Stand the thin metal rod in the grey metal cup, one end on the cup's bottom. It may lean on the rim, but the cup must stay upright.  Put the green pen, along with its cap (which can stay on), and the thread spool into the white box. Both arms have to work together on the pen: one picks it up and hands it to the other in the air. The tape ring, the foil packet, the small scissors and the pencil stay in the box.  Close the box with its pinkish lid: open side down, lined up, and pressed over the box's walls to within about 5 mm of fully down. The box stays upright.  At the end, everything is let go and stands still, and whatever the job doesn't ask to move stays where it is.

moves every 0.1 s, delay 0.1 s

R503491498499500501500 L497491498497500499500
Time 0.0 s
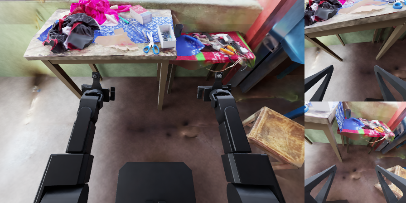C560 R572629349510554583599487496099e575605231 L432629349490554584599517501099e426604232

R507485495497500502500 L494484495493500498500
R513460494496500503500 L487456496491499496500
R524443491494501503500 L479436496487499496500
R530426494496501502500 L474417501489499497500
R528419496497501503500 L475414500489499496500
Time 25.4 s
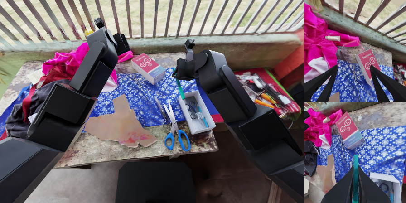C560 R524603338463584541593529523009e591591266 L455596375498576565593477530079e422583281

R532518463500497478500e541475498 L459522528493494516500
R532521470501497480500 L460528523494494512500
R524518477501497487500 L463527521495495509500
R517518481500499492500 L474519515496497506500
R514519483498499494500e516489497 L483513510497497504500
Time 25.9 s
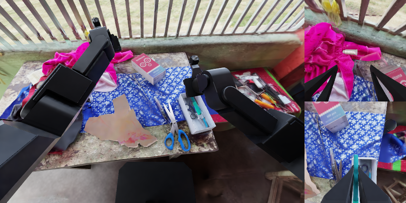C560 R536612326486590542597503525009e603584264 L438607386478578558593498538079e421575288

R509513488498499496500e512489501 L492505506
R508504494499499497500 L500501503
R504496501 L504498503
R504497501 L505498503
R504498501 L505498503
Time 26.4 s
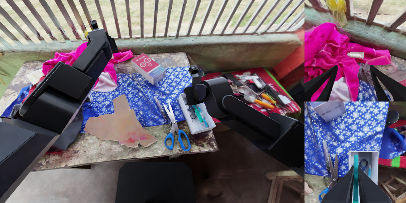C560 R537616322489591539597501526009e606583263 L435608386475579557592501540079e421574289

R504498501 L505498503
R504498501 L504498502
R504498501 L502499501
R502499500
hold
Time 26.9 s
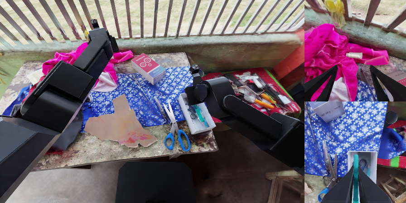C560 R538616322489591540597500526009e606583263 L436608387475579557592500539079e422574290

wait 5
R500503500 L499501500500502500500
R500507500 L499502500500503500500
R501516499 L494509503500503500500
R501524498e501499499 L492517506500503500500
R501531495496500499500e501501498 L486527508
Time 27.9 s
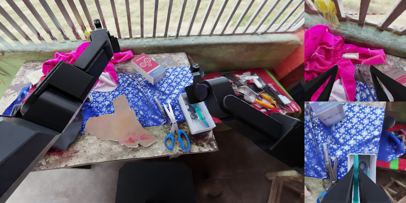C560 R537616324487589544597502526009e606583263 L437610390480578559595500532079e423574291

R503534493496499497500 L485532510
R501528495497501499500 L491529511
R500528491495501500500 L493526509
R497521492496500501500 L493520506
R497517492496500500500 L492516503
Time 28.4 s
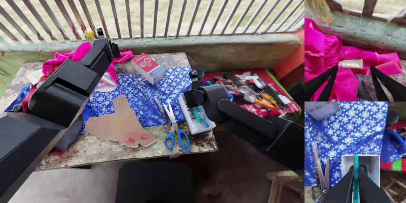C560 R539624325489589544597499525009e606583262 L434622395479578559595501533079e427572293

R498516491495500500500 L494511502
R498515492496500500500 L496507501
R498515492496501500500 L496504500
R499515491495501500500 L497503499
R498514491495500500511 L497502499
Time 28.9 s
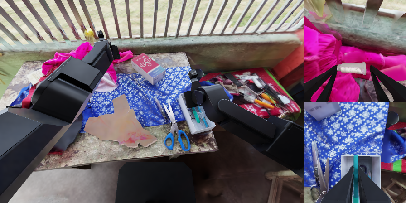C560 R539625325489589545597499526009e606583262 L433625396479579558594501533079e429570295

R498512492496500500511 L498501499
R496497496499500501507 L498501499
R493481501 L498501499
R495463505502498502500e506485516 L498501499500500500475
R497449508504498502500e510477521 L498501499500500500475
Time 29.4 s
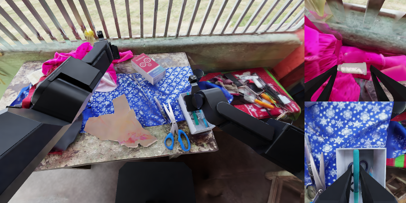C560 R539627320490593536597501524018e608582261 L433625396479579558594501534068e429570295

R512444522509497502500 L499496498500500500486
R528453529510496502500 L500491498500500500491
R545465536510498502500 L503477498501501500491
R552467543513499502500 L503467496501502501491
R558470547513501501500 L514462491503506502490
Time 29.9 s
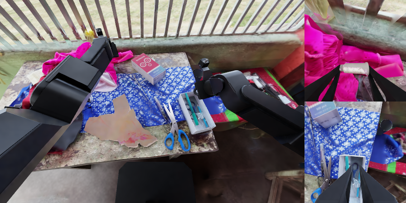C560 R550610332481587546595503532018e617571262 L434618395480580556594499535063e427571294

R558472545511500501500 L526463485502509501490
R558471546511500501500 L544469477501515501490
R560471546512501501500 L551471473502518502490
R559472544511501501500 L557482466502522502490e493517482
R557474542510501501500 L559492462500525501490e495518482
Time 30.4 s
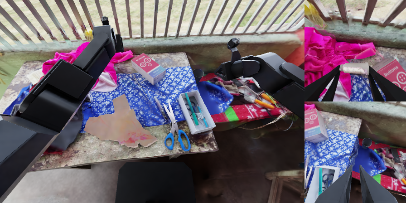C560 R573602351474577558592502538018e627561257 L452604384491580559599502512063e421574289

R545476534508502501500 L561500458498527500490
R535480524506503500500 L558499459499527502490
R517484513504501500500 L557497458500526502490
R509486508 L560499457499526501490
R504484506503500500500 L561502455498527501490
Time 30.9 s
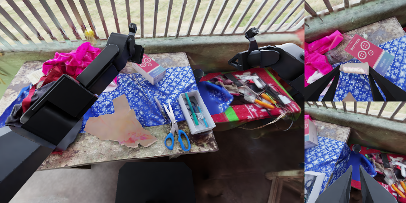C560 R585600359473573563593501537018e629556258 L481603365515583554594504467063e422579285

R503484506503500500500 L561502456498527501490
R503484506503500500500 L564501455498527500490
R503484506503500500500 L566500454498527500490
R503488504 L564500454497527501490
R502494501 L562499456498527501490
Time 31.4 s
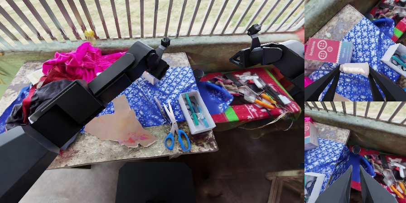C560 R586596361474572565593501537018e630555258 L510606345535586537570503428063e428580287

R499497500 L562497458499526500490e526491517
R499498500e499504499 L561494460499526500490e530486521
Re499504499 L554499466500523502490
R499501500 L549507469499518502490
R496505499 L540516472499512502490
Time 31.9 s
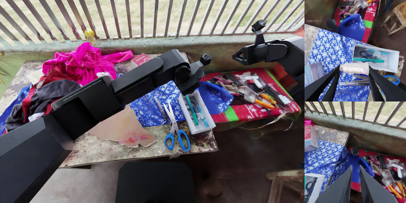C560 R587594362473570566593501537018e630555258 L539606325545587517534500406063e441577293

R497504499 L533518478499508501490
R499503499 L523516483499505501490e517497504
R499503499 L515513488499503502490e512495505
R498503499 L505508494500503502490
R498503498 L503500500
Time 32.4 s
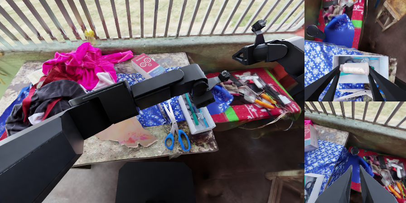C560 R587594362474571566593500537018e630555258 L549613317546588511526499403063e450577294

R498503499 L501498501
R498502499 L501498500
L501498500
hold
hold
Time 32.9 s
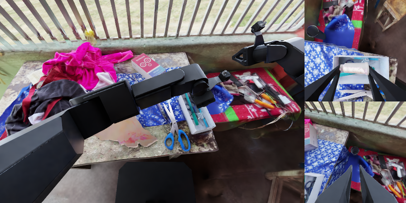C560 R587595361474571565593500537018e630555258 L549612318546588512526499403063e451577294

hold
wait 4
L501503500
L501507500
L499517500
L498526500
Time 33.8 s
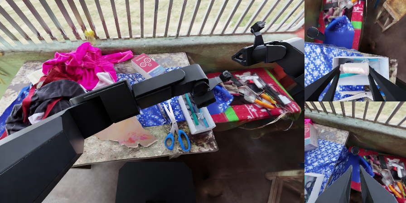C560 R587595361474571565593500537018e630555258 L551613318547587512524500403063e451577294

L497532499
L496535497
L496532495498499502490
L497526495
L498517496
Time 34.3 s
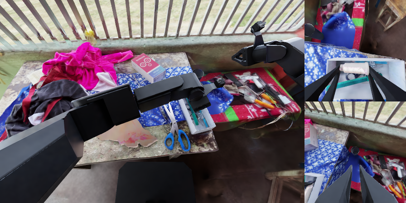C560 R587595361474571565593500537018e630555258 L550623319547587513525501403063e451578293

L499513495
L499511495
L498510495
L498509495
L498508495
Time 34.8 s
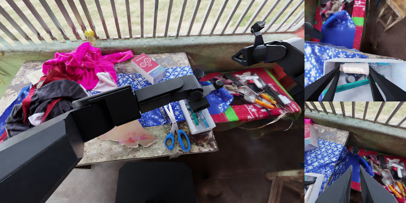C560 R587595361474571565593500537018e630555258 L550625319546588513525501403063e452579293

L498508495498499501514
L498508495498499501511
L499498497499500500508
L499486499
L500468500
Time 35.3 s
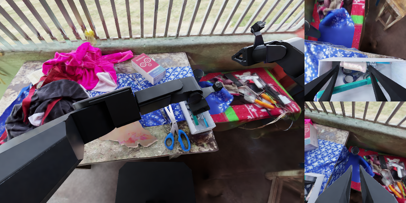C560 R587595361474571565593500537018e630555258 L549626317544589511525500403073e452579293

L501452502
L503453504502500497500
L503461507503500497500
L500479503e497487510
L500487502e497489508
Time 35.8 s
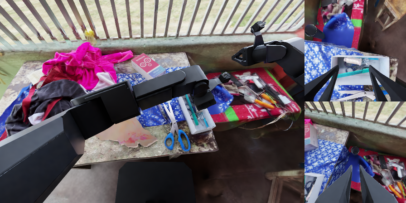C560 R587595361474571565593500537018e630555258 L550612317546588510526497404073e451577295

L499491504503501500500
L497495503
L497496502
L497495502
L497496503
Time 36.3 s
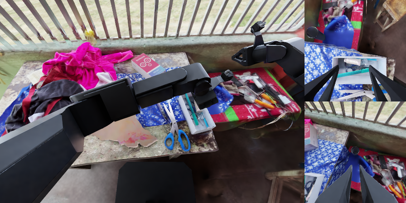C560 R587595361474571565593500537018e630555258 L551611317546588511525499403073e451575296

L498497503
L499498501
hold
hold
hold
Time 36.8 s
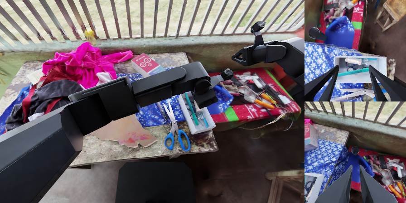C560 R587595361474571565593500537018e630555258 L550610317546588512525500403073e448575296

hold
L491497501500498500500
L482494502501497499500
L461488504501493498500
L446483505501489497500
R496501497500501499505 L438479504502488496500
R492502494499501499505 L438481498501488496500e441498482
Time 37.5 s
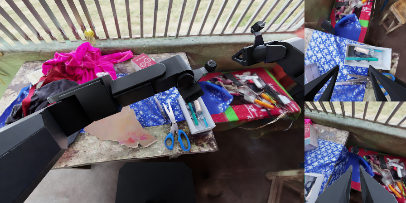C560 R588595361475571566593499536020e630556257 L529603322545587522540502408073e432573293

R476504482497499499500 L439479498502488496500e442493481
R465506474496500499500 L437477500502489496500
R451507465495498499500 L437476502502488496500
R445508461494497499500 L436480501502487496500
R443508460494497499500 L437481500501488496500
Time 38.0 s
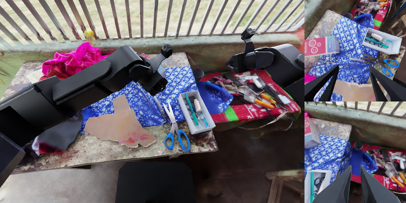C560 R574598349481578560595499531022e627561257 L496591325543583536560503420073e403567282

R445508460494498499500 L436481501502487497500e449478465
R444508460494497499500 L435480504502486497500e452474464
R445509460494497499500e477527509 L434480503502488498500
R450513463495498500500e476527508 L434481505503487498500
R454517466495498501500 L434483504502486498500
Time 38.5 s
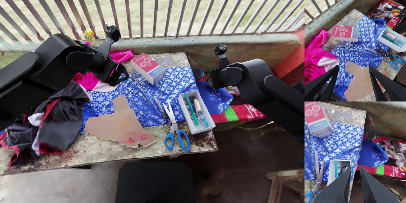C560 R551603331485584552596499529022e619571260 L463580328538579549577502436073e380555264

R466522472495498500500 L436484504501487498500
R472523478497498500500 L438483504501487498500
R483521484 L452490504501489499500
R488516488 L466496504500492500500e491491479
R496507495e499499504 L484504502498496499500e498502490
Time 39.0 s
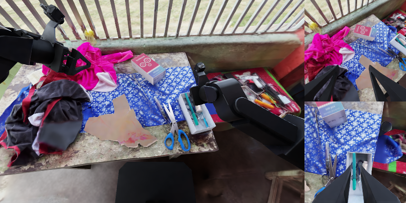C560 R539612322484586548595500531022e611579261 L438570329531575558587502451073e368543248

R498504498e500496505 L492506502
L496507501
R503499502 L497507501
R503499502 L497507501
R503499502 L497507501
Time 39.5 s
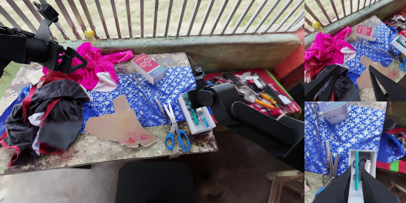C560 R538614320484587547595501531022e611580261 L437571330531575558588501452073e368543246

R502498503 L497505501
R501498502 L499502500
hold
hold
hold
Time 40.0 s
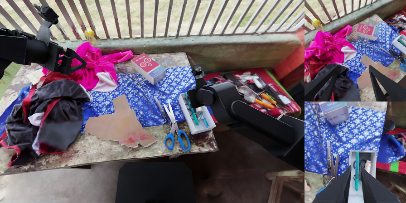C560 R538613321484587548595500531022e611580261 L436572330530576557588500453073e368543246

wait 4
R502505501
R501509502
R502518502
R502527502
R502528500497501499500
R500528497496501500500
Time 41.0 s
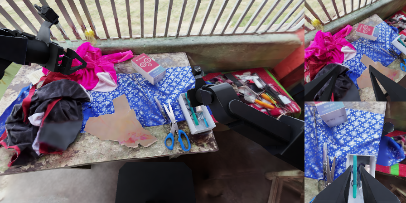C560 R540619324485586549595499531022e611580261 L436572330531576557588500453073e368543246

R497519497
R496514495
R496513495
R496513495497501500500
R496512494497501500500
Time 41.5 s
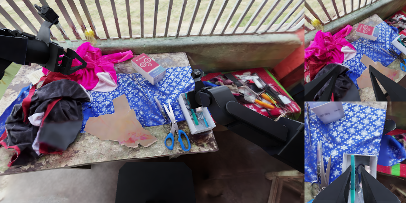C560 R540621325485585550595499531022e611581260 L436572330531576557588500453073e368543246

R496512495
R496512495
R497511495
R496505496498500501484
R494497499500499501484
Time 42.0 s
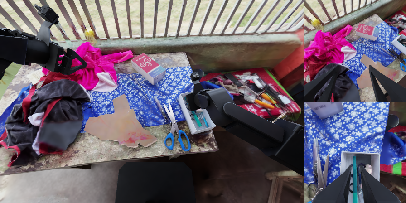C560 R540625323485587548595499530013e610582259 L436572330531576557588500453073e368543246

R497497498501500501494
R498497497501500501505
R500499494500500500505
R501499492499500500505
R500502492497499499500
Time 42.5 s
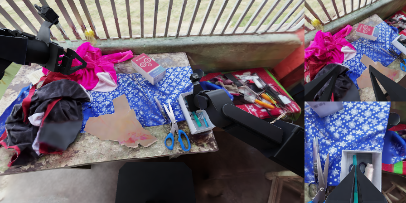C560 R540625322486587547596500529003e609582259 L436572330531576557588500453073e368543246

R501506494495500498500
R501508498494500498500
R500507501493500498500
R500508501494501498500
R501508501496501498500
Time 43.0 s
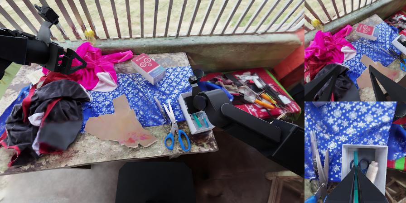C560 R539627320488591539596500529003e609582260 L436572330531576557588500453073e368543246

R502507501497501499500
R503506501
R503506501
R503506500
R504505500498501499515
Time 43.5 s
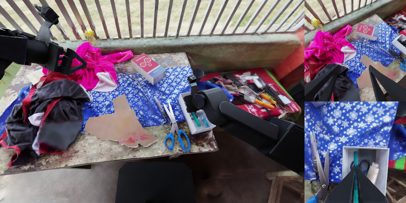C560 R539628320488592538596501529003e608582261 L436572330531576557588500453073e368543246

R503505500498500499515
R503499501499500499509
R500488501
R499477500
R499466502e507483516
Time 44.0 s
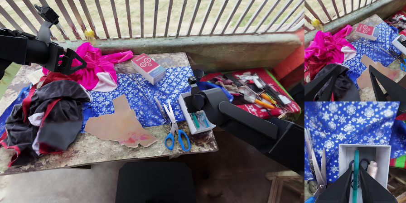C560 R540629318490594532596501528018e608581263 L436572330531576557588500453073e368543246

R498456506504498501500e509478520
R502455506504498500500
R504468503
R502477502
R503485502e507484510
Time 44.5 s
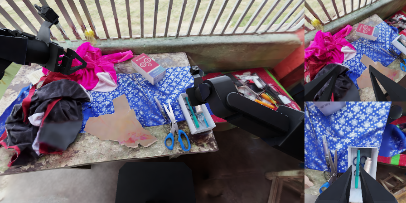C560 R538615319488594533596502529018e610576268 L436572330531576557588500453073e368543246

R504489503e507485508
R506491502
R505493501
R504494501
R504495502
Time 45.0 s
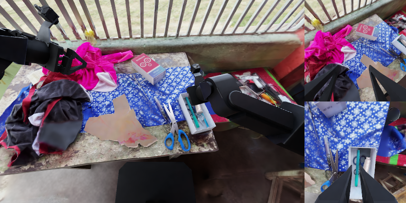C560 R539613319489593534596501529018e610573270 L436572330531576557588500453073e368543246

R502496502
R501497502
R500498501
hold
hold
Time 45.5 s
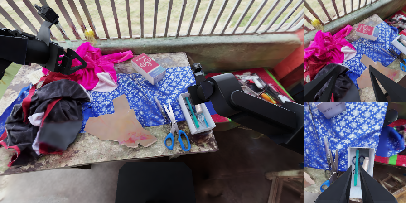C560 R539612319489593535596500529018e611572271 L436572330531576557588500453073e368543246

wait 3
R494499509500498502540
R487497517501496504540
R474492537503494507540
R462489553503491510540e477496529
R453486563504490513536e469497535
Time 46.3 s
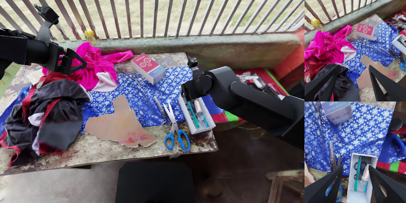C560 R530610330476590535591508541081e607571275 L436572330531576557588500452073e368543246

R457487565504491512519
R459492563502492512506
R458493563502492511500
R462497560502493510500
R465504556501494509500
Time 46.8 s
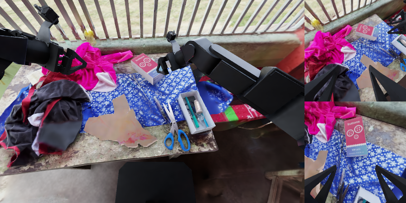C560 R508602359450579535576521562099e592567291 L436572330531576557588500453073e368543246

R471518545499497507500
R476526539498499505500e455497519
R482524525497499503500
R488519518497501502500
R494508510
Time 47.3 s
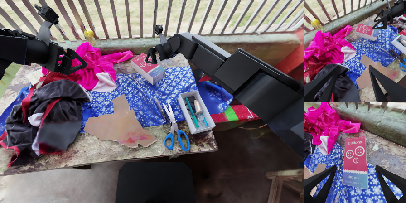C560 R498609375440574532569527567099e577564300 L436572330531576557588500453073e368543246

R495504504
R492502499
R491501499
R491501499
R493500499
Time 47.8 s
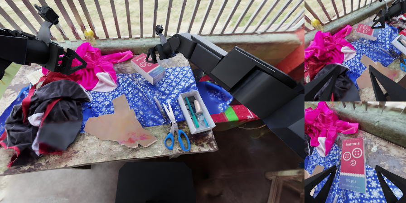C560 R497610377441574532570528566099e574563301 L436572330531576557588500453073e368543246

R496500500
R499500500
hold
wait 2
R499503500
R498507501
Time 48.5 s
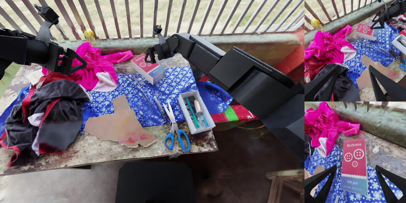C560 R496610377440574532570528566099e573563301 L436572330531576557588500453073e368543246

R498517502
R498526503499501499500
R499527502
R500526500
R498517497
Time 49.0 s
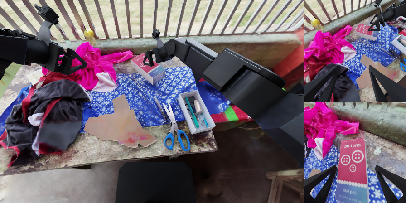C560 R494617379440573533570528566099e569564302 L436572330531576557588500453073e368543246

R497511494
R490506490
R485504488
R483506485
R486510485
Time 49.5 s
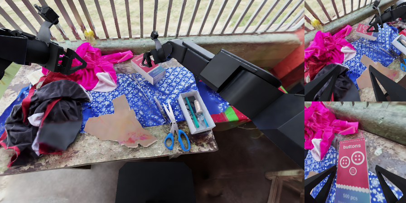C560 R491617378441573534571527565099e566564302 L436572330531576557588500453073e368543246

R493516491
R497519495500499499500
R499521496503500494500
R502521496505500491500
R500516494507499489500
